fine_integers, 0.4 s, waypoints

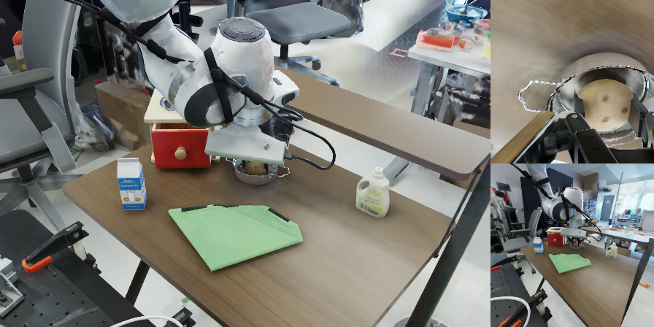R 714 81 23, 30 18 -94, -52 85 0, 42. Camera 132 -454 568, 59 58 -57, 70 -72 0
71412,8108,2341,-7609,26945,1280,4247

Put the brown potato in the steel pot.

71235,8088,2564,-7624,26995,1336,5667
